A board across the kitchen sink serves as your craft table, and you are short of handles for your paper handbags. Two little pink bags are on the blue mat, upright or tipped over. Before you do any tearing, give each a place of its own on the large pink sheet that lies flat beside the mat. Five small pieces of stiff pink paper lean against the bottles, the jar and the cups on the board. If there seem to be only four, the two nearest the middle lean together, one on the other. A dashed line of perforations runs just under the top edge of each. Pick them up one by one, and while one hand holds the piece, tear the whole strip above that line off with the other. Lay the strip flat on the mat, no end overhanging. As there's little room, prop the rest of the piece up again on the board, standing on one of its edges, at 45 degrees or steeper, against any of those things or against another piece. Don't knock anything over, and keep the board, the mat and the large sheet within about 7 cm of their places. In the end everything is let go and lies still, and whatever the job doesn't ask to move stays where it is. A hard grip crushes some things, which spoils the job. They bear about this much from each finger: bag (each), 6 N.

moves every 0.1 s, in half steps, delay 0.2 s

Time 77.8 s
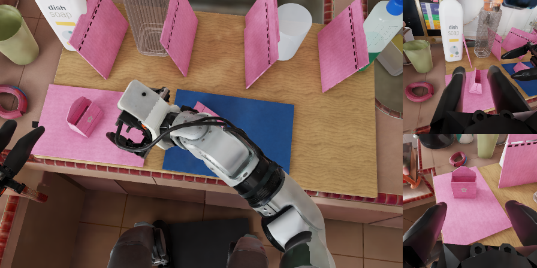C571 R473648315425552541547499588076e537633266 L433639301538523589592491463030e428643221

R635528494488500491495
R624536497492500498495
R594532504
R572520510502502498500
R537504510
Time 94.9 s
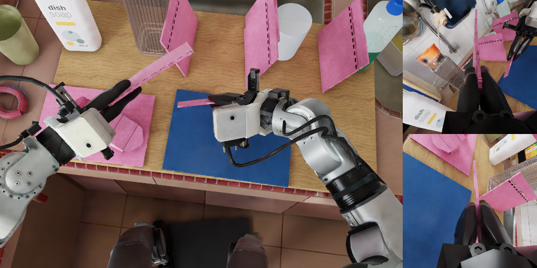C571 R503648321428555542500439579002e557625259 L472623313563518575560550438003e420629244

R510560503490504497498 L409528507417448441498
R500532502 L399556510419442449498
R498512500 L414584525432448466498
R494504500 L435594540447458479498e507500510
R492498502502496496498 L472592564469476490498e507496512
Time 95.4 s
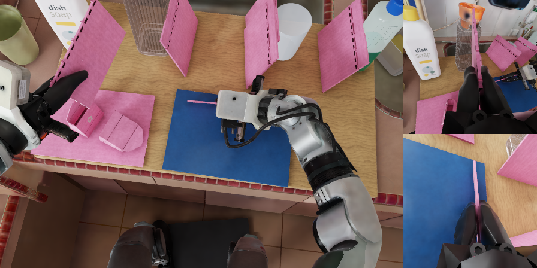C571 R507665326432562540515459590002e549629264 L453624315543538582590480461003e423630250

R492498502 L503582578484492497498
R494498502 L515578589
R494498502 L517580589
R494498500 L515576581
L514570575
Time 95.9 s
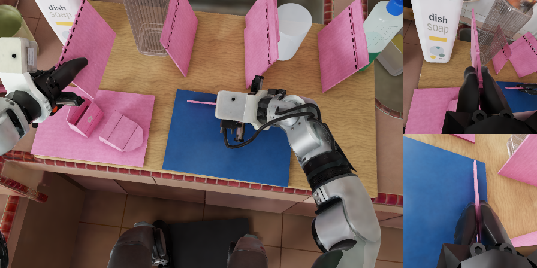C571 R507665326433562539514458590002e548629265 L450642332536549579592466479003e428629256

L507560558
L499556546
L490546529
L487538519
L489526509
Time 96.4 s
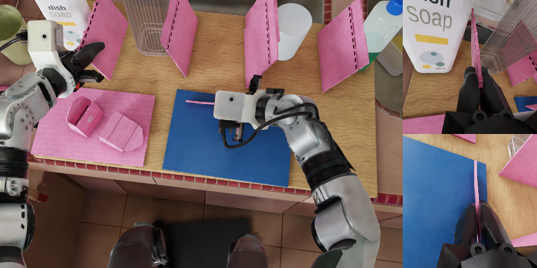C571 R506665326433563539513458590002e548629265 L452653344535550579592466480003e436626264

L498516506
L504506502
L508502500
L508500500
L508500500
